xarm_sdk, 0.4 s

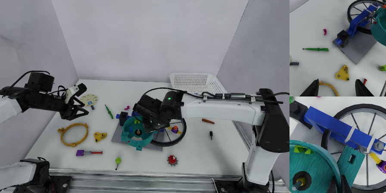R 214 -27 155, 47 13 -87, 30 -95 2, 8. L 249 281 211, 44 -60 -67, -81 -59 -1, 48. Camera -174 11 666, 75 0 -66, 2 -100 2
right.set_servo_cartesian([213.9, -27.0, 155.3, 178.9, -29.5, 18.0])
right.set_gripper_position(74)
left.set_servo_cartesian([248.6, 280.8, 210.7, -179.3, -47.7, -54.6])
left.set_gripper_position(429)

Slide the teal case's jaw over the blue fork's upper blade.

right.set_servo_cartesian([219.1, -27.9, 155.3, 179.2, -29.5, 17.6])
right.set_gripper_position(0)
left.set_servo_cartesian([248.5, 280.9, 210.6, -179.4, -47.6, -54.6])
